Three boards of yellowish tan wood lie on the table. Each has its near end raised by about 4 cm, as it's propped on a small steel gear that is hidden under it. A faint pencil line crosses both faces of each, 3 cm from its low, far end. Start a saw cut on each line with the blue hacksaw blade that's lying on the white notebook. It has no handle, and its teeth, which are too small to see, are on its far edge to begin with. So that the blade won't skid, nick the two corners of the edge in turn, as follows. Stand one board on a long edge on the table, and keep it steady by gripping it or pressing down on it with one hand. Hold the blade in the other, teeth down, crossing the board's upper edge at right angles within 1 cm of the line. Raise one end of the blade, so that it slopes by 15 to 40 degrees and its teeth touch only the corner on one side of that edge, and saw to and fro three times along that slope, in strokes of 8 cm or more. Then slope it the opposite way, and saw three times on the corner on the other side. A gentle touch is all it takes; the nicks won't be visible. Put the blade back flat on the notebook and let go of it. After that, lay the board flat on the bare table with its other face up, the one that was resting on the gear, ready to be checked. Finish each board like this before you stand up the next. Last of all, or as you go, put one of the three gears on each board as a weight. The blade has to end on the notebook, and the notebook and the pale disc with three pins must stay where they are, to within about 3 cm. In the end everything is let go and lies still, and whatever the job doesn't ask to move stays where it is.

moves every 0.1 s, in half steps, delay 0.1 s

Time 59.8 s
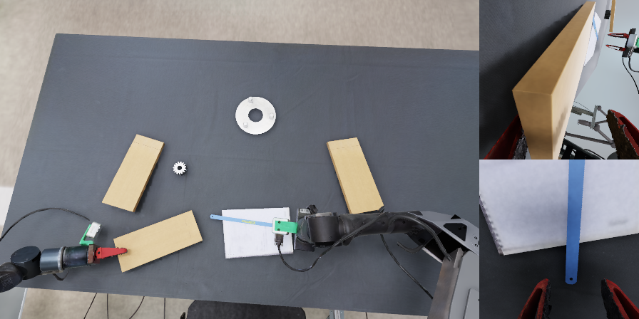C577 R538706246495600501514500599038 L412708231592539505538409516055

L497502512496502536500
L495502512498496536500
L495502512502494534500
L491500511506492528500
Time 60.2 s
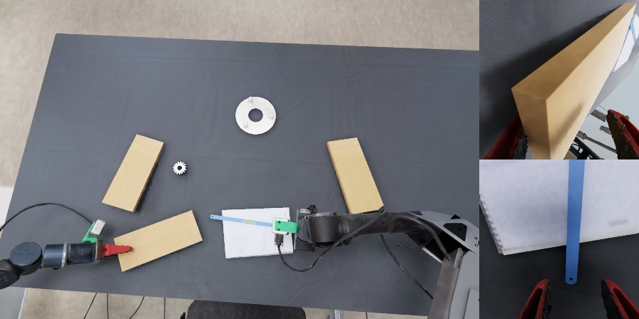C577 R538706246495600501514500599038 L412710231581559502557420520055

L489498509505490522500
L474498502505492514500
L460498494504494508500
L453494493502494504500
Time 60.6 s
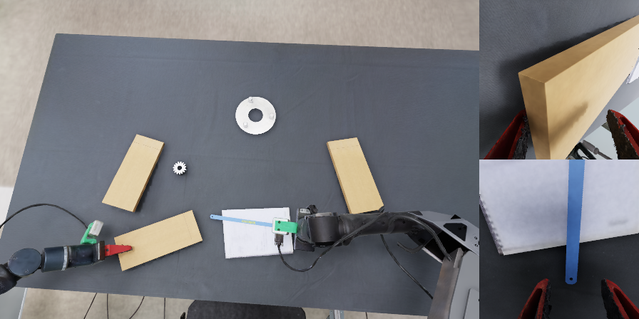C577 R538706246495600501514500599038 L409709231573568507565427521055

L457492491
L465492492
L469480492
L472464494
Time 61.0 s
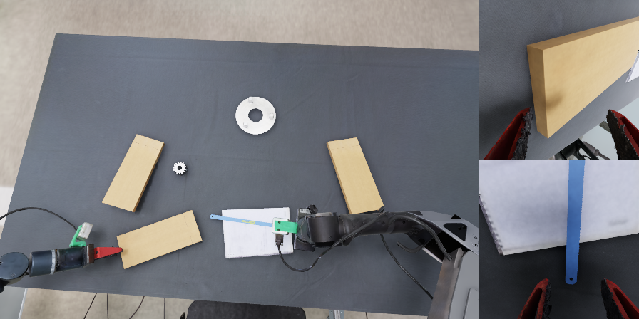C577 R538706246495600501514500599038 L404707229573568508565428523056

L476472497
L486486505
L494496504
L496498502
